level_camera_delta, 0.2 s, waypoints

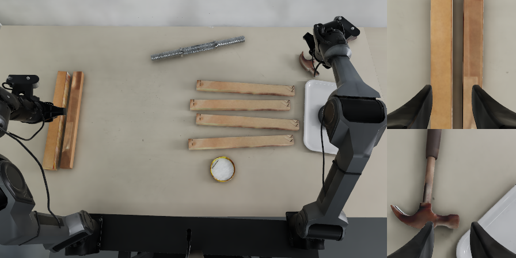R 426 745 515, 40 87 28, 61 -3 -79, 35. L -434 733 317, -5 94 32, 100 4 3, 39. Camera 851, 0 94 34, 100 0 0

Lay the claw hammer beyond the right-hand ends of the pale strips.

R470463479503493502499 L500500500499500500499
